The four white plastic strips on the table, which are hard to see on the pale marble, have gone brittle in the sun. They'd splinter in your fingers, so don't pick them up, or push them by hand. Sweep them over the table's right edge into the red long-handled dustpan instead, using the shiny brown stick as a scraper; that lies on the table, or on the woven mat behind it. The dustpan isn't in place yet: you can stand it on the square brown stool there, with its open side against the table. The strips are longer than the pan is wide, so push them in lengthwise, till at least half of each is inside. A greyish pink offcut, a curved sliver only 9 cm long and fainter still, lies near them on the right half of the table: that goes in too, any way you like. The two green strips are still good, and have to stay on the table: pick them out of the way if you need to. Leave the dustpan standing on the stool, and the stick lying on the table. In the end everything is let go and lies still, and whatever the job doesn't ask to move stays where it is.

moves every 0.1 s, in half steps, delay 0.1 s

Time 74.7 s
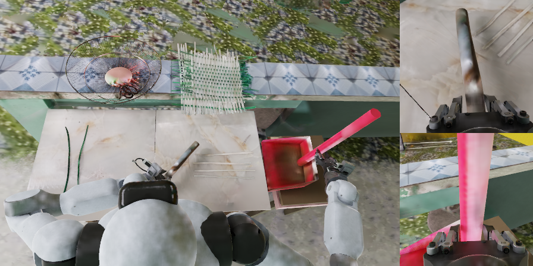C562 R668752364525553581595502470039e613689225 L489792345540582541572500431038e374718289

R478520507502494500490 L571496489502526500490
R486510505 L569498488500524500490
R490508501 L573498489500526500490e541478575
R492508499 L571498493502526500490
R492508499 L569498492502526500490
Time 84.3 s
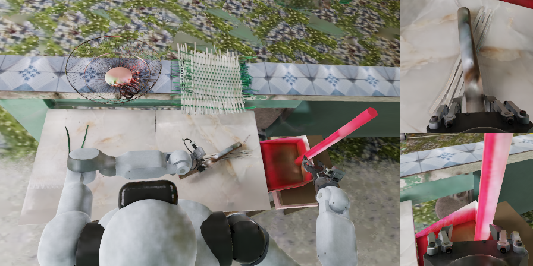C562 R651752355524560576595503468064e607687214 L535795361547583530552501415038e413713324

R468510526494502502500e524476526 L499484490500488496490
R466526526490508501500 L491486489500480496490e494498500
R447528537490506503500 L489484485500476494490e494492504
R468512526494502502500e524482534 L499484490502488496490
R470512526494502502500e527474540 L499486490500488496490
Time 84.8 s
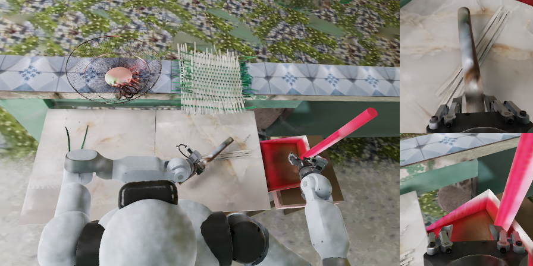C562 R640759362524567570593504464064e612686223 L530794360542583538565502424038e411714323

R466524528490506501500 L491486491500480496490e500496502
R449528539490506503500 L487486487498476496490e498496502
R470512528496504502500 L499484492500488496490
R470512526494502502500e523480550 L499484490502488494490
R466524530490506501500e529472572 L489486489502480496490
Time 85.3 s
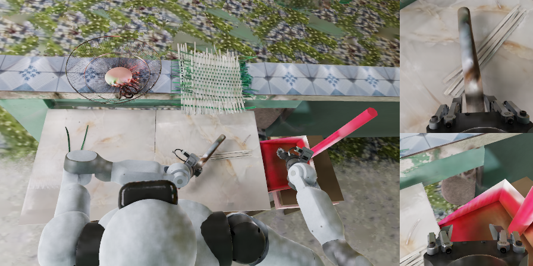C562 R630765368524574563592505460064e619682235 L524794358535583544577502436038e410714323

R453528539490506501500 L487488485500476496490e503518488
R474516522494504502500 L501486490498486494490e504506496
R476514525494504502500 L501486490500486494490
R466526532490508501500 L491486491500480496490
R453526541490506501500 L487488487500476496490
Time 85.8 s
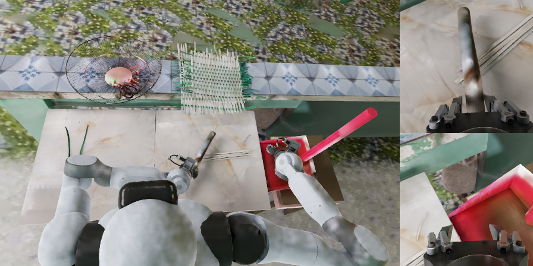C562 R619773374524580555589504455064e624675253 L518794356526582550587502450038e410718319

R478514525494504500500 L498486494500486494490
R480516523492504499500 L501486490500486494490
R466526530490508503500 L488484493500478496490e507526478
R455526541490504501500 L487488489500476496490
R480518523492502497500 L503486492500486494490
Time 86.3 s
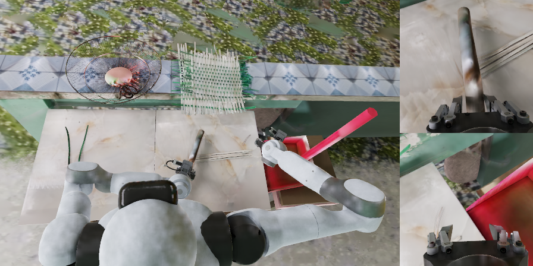C562 R608779381523585547587504450064e623659282 L511794355516582555595503468038e410723315

R478518525494502500500 L503486490500486494490
R462526534492508503500 L492484493500478494490
R449526545490506503500 L489486489500476496490
R472514532494502500500 L500486494500486496490
R476516528494504500500 L503490492500488494490
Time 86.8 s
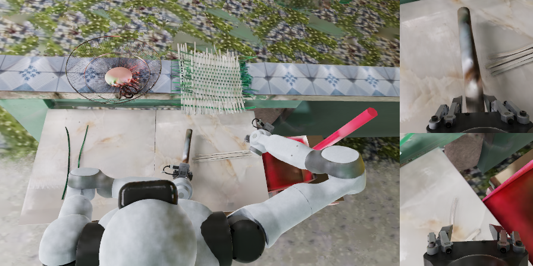C562 R598786387522590538585501447064e615654305 L506794353507582557599503484038e412726313

R468524528492506503500 L494492494500482494490
R461518538494504504500e477526541 L495494492500482496490
R474514530496504502500e486532525 L495484508506490498490e538402593
R481510521 L499484510506494500490
R491502513 L502502500
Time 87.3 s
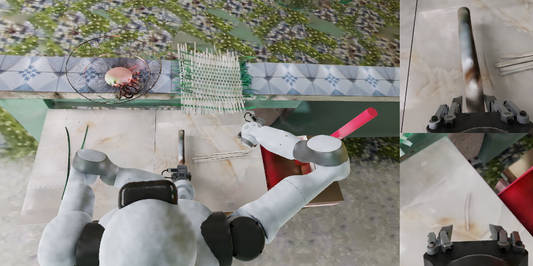C562 R590792392521593531583500444064e609658314 L502794351500582557600501499038e416714324

R499498508 L512508501e508504501
R501496508e509520489 L506512498500498498490
R501494508e513524487 L506510496
R502496506 L508506501
R499496508 L510506501502498496490
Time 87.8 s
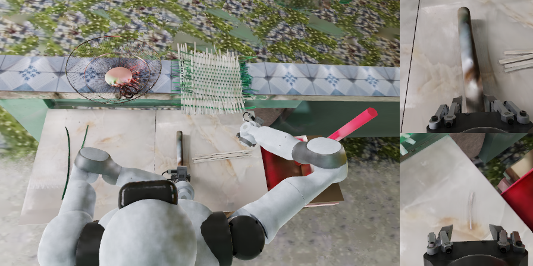C562 R590792393521593531583500444064e610661314 L501798351498582557600502500038e418713325

R501496508 L508506499
R502496504e509520487 L508506497
Re511522487 L512502497
L510500497
L510498497e510494507
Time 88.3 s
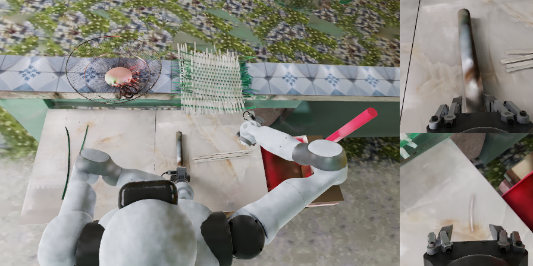C562 R590792394521592532583500444064e611662313 L501800352498581558600501501038e418714325

L508498495e508492507
L508498495
L508498495
L508498495
L506498496
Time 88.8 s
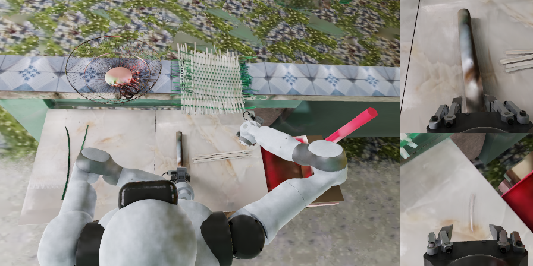C562 R590792394521592532583500444064e611663313 L501800351499581558600501501038e418714325

hold
hold
hold
R504510504494500504460
R507518511488500507460
R517524523485502509471
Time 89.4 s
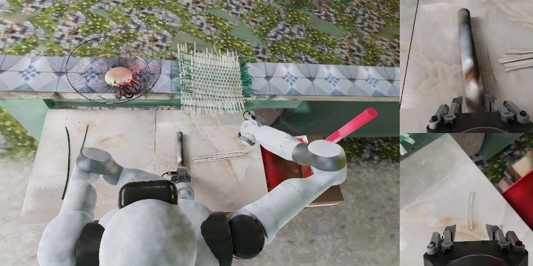C562 R590793393519594528583499444044e611664313 L502800351499582558600500501038e419713326

R518528527485502511490
R521526523487502509500e485530519
R515512517496502504500e496526504
R509512513498502502500
R503514508496500504500
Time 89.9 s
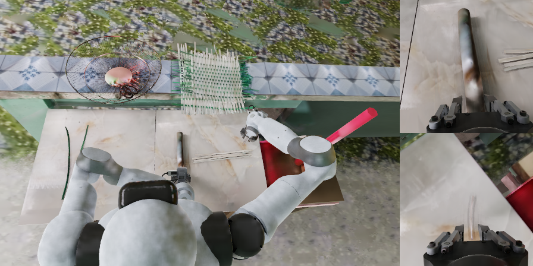C562 R593799397512598518583500444025e607668318 L502800351499582558600500501038e419713326

R505514510496500504500
R505512510496502502500
R503510508
R502510506
R502510504
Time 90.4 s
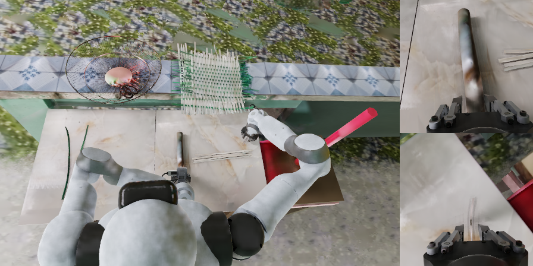C562 R594802399511598514582499443025e605670321 L502800351499582558600500501038e419713326

R500512506e498516500
R500508504e500514498
hold
hold
hold
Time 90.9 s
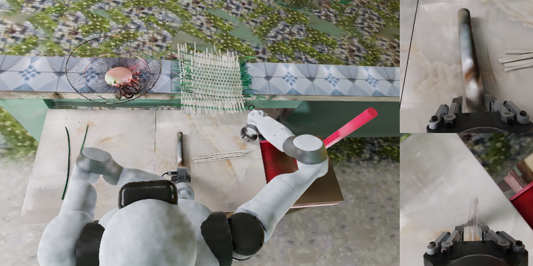C562 R593804399510598514583499444025e604673321 L502800351499582558600500501038e419713326

hold
R500502502500500502475
R500506502500500502475
R500504502500500500486
R498504500
R496504498
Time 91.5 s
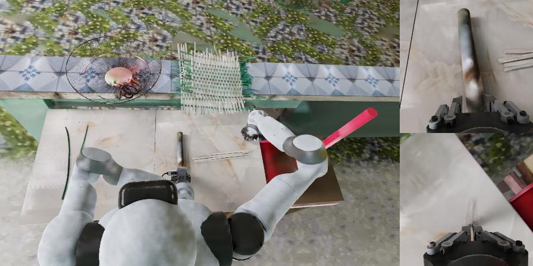C562 R594804400510598514582500443005e604673321 L502800351499582558600500501038e419713326

R496502498
R496502498
R496504498
R496502498
R498502498
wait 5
R504482498 L500498498500498500524
R512462499 L500496498500498500524
R533456484 L500496498500500500518
R546462469 L498496498
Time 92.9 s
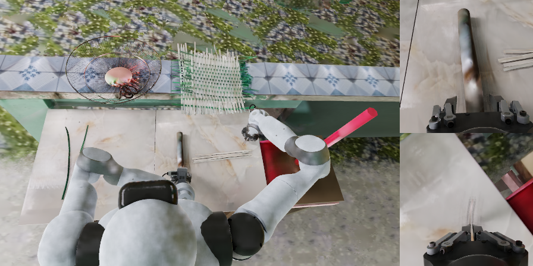C562 R595801398510599513583499444005e606671319 L502799350499582558600500501058e419713326

R545474459 L498496500
R541482457 L498490498
R543486455 L498484494
R548492447 L499480490
R530492470 L500486494
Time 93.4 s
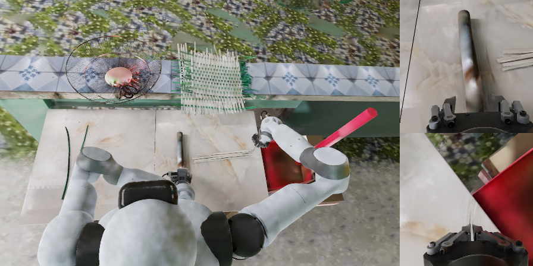C562 R607797385510599513583499444005e615667306 L502797349499582558600500502060e420711327

R528490472 L493474491
R537488462 L483462481
R552492447 L485448481
R530494470 L491468489502504502500e509450523
R528492472 L470476496502506500500e472476504
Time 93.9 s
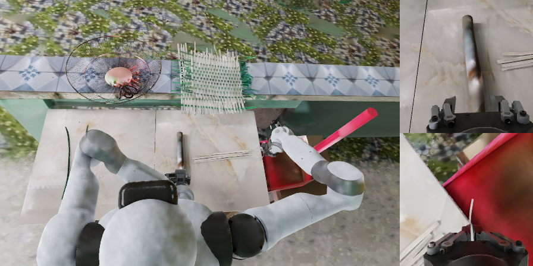C562 R616797373510599513583499444005e620666294 L500789345499582557600500502060e423696336

R537490462 L446476494502506500500
R552492447 L432474492502506502500
R530492470 L458482493
R528498476 L454484495502504500500e445490488
R532504470 L440478498502506500500e427482483
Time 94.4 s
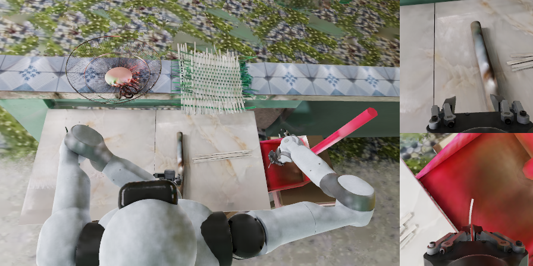C562 R624797363510599513583499444005e623665284 L490783344502581559600500497060e413689336

R545510457 L424478493500506502500
R536522466 L430474493502506500500
R530530478 L428476493502506500500
R527534484 L428476493502506502500
R520518493 L426474493504506502500
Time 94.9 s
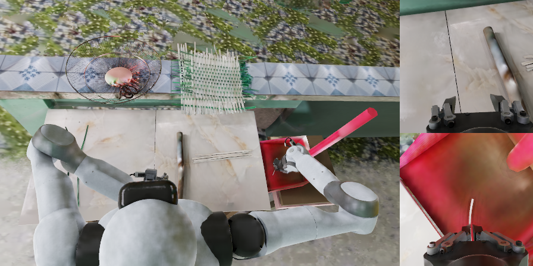C562 R630803355509599514583500444005e624665280 L474776343506579560600500490060e394681330

R512502501e497492510 L428474493502506500500
R507494509e497492508 L426478493500506500500
R505494510 L428474495502506500500
R505494510 L424474493504506502500
R505494510 L432478494
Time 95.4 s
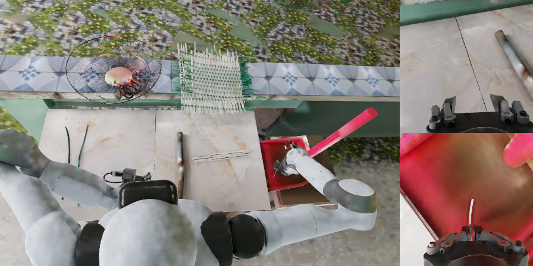C562 R632805353510599513583499444005e624665282 L457770342511578562599499483060e374668318

R506496504 L452488495
R504496504 L464488498500502500500e456482441
L464488498502504500500e452482433
L460490497
L470492498500500500500
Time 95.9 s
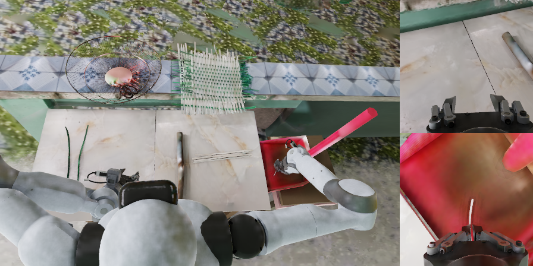C562 R632804354510598514583500444005e624665282 L446766341513577563598500480060e361661302

L476492498
L478494499500500502500
L482496499
L484496501502502500500
L484496499e482500463
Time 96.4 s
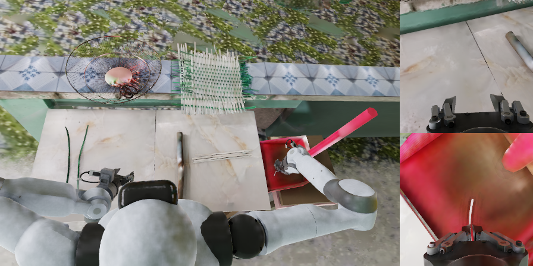C562 R632804354510598514583500444005e624665282 L442764341514577563598500479060e356658293

L482498497
L486498499
L492500499
L494500500
hold
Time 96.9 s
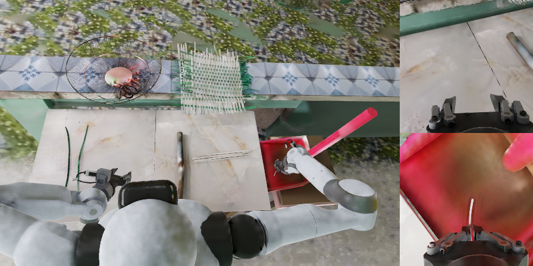C562 R632804354510598514583500444005e624665281 L439763340514576563598500478060e353657287

hold
hold
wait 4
R498498500500500500540
R498496500500500500540
R496474500500500500540
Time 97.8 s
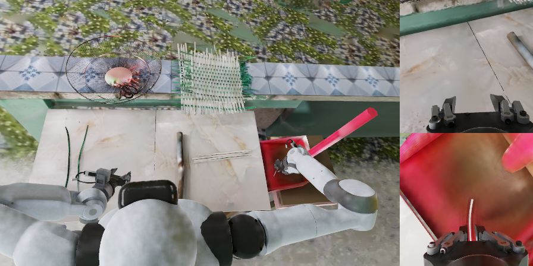C562 R633804354510598514582500443022e624665280 L439763340514576563598500478060e353657287

R494452500500500500530
R468432506504496502517
R441422506506492500508
R424448505506490500500
R416478502508488503500
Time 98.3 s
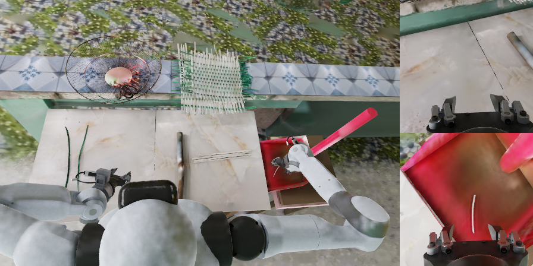C562 R627791353511598515584499445061e626665268 L439763340514576563598500478060e353657287

R418494497506488500500
R422496493506488498500
R418498493504488500500
R421502487504488500500
R422500491504488498500
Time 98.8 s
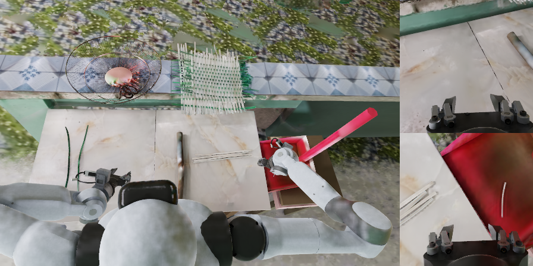C562 R608789353510597522589502454061e626666265 L439763340514576563598500478060e353657287

R419500489504488498500
R418500491504488500500
R421500487504488500500
R423500489504488498500
R421500487504488500500
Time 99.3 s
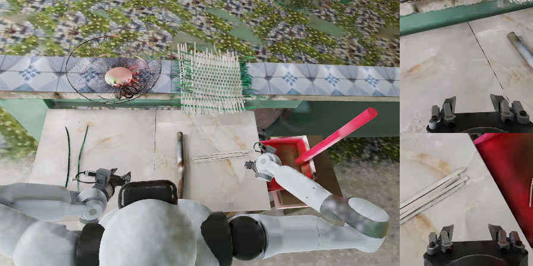C562 R589788351509596528592502462061e625665269 L439763340514576563598500478060e353657287

R421500489504488500500
R423500487504488498500
R421500487504486498500
R421502485502488498500
R423500487502488498500
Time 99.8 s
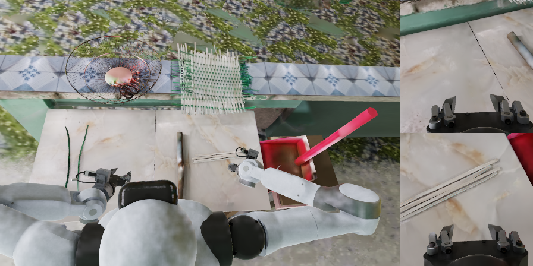C562 R571788350508594534596503471061e624664280 L439763340514576563598500478060e353657287

R423500487504488500500
R425500487504488500500
R423502485504488498500
R423500487504488498500
R421500487504488500500
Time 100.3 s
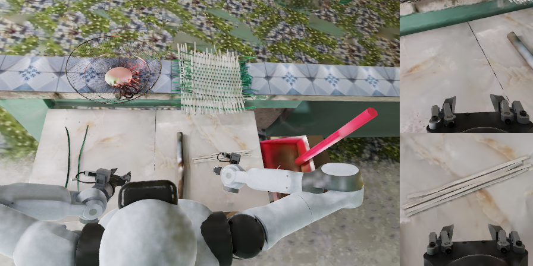C562 R552788348506592539598502480061e618665299 L439763340514576563598500478060e353657287

R422498491504488500500
R423498489504488498500e446506589
R422498491504488498500e438506590
R425500487504488498500
R427500487504488500500
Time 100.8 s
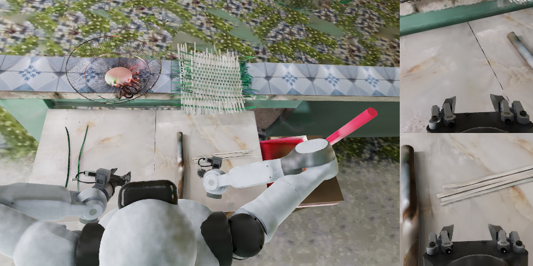C562 R533787346504590543599501489061e606668319 L439763340514576563598500478060e353657287

R423500487504488500500
R422498491504488498500e423518569
R426498491504488500500e424516561
R456498495504494500500
R466500496502496500500
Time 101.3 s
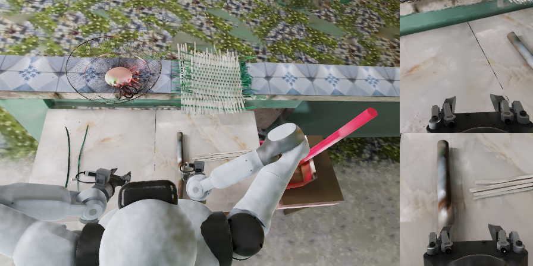C562 R516787344500588547600501499061e589672335 L439763340514576563598500478060e353657287

R464500496502494498500
R462500498502494500500
R468500496
R478500497502498500500
R480500497
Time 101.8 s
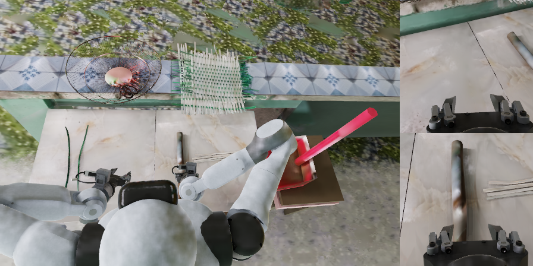C562 R508786344499587549600500502061e581675340 L439763340514576563598500478060e353657287

R484502497500498500500e473498514
R484500497e475496514
R484498499502496500500
R486500499
R490500499
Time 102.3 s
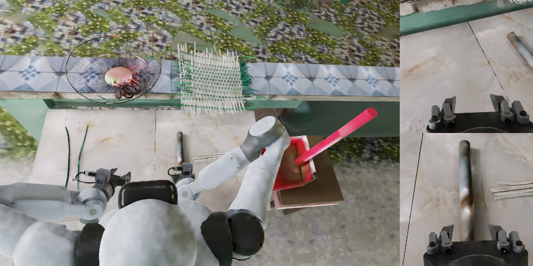C562 R504786343498587549600500504061e576675342 L439763340514576563598500478060e353657287

R494500500
R496500498
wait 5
R498514506
R495528514
R497538522
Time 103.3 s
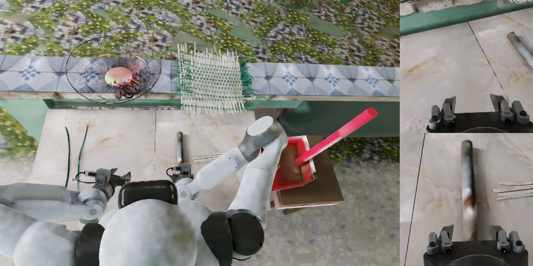C562 R503788344497587550600501504061e575676343 L439763340514576563598500478060e353657287

R499538522
R501534518
R501524512
R501520510
R501518510e486500507
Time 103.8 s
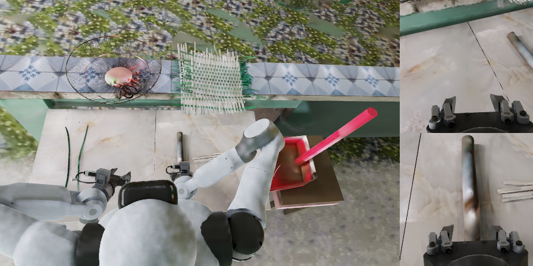C562 R502796348497587550600501504061e573680343 L439763340514576563598500478060e353657287

R501516508e484498507
R501512510
R501512510
R501512508
R502512506
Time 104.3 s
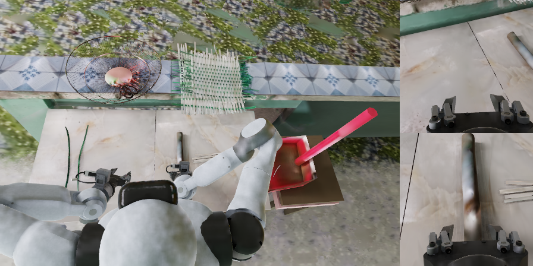C562 R502799350497587550600501504061e572681344 L439763340514576563598500478060e353657287

R502510504
R502506500e490496505
Re490496505
hold
hold
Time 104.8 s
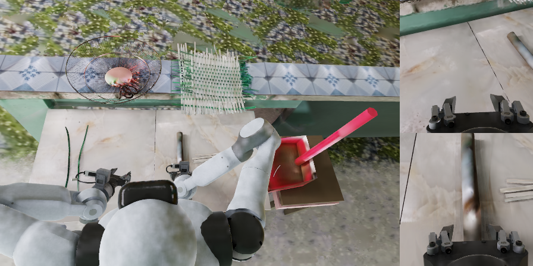C562 R502801351498587549600500504061e570681344 L439763340514576563598500478060e353657287

hold
R500500502502498498460
R500500502502498498460
R500500502500500500460
R502500502500500500463
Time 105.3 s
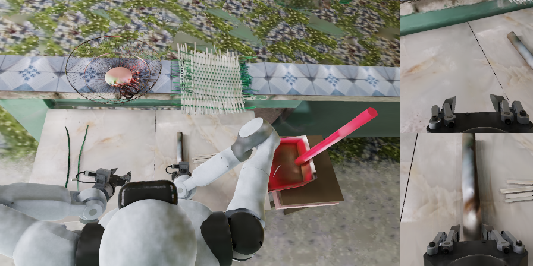C562 R502801351497587550600500505037e570681344 L439763340514576563598500478060e353657287

R502500502500500500463
R500498500500500500463
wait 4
R506502500500496500508
R512502503500492500500
R530502504500492500500
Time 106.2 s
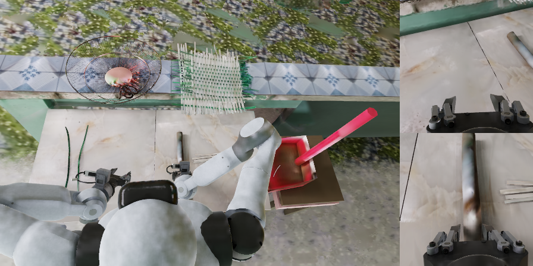C562 R503801351496587550600500507037e572680344 L439763340514576563598500478060e353657287

R544502505
R558502506
R564502506
R570502507
R572504505
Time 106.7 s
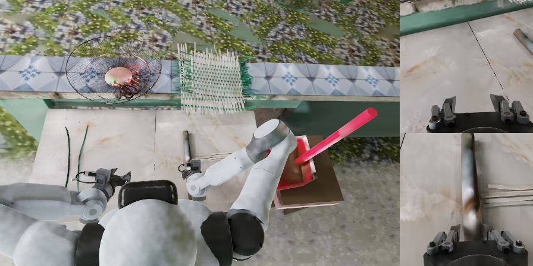C562 R515801353495586550600500510038e582674339 L439763340514576563598500478060e353657287

R574504505
R574504505
R574504507
R576504507
R578504507
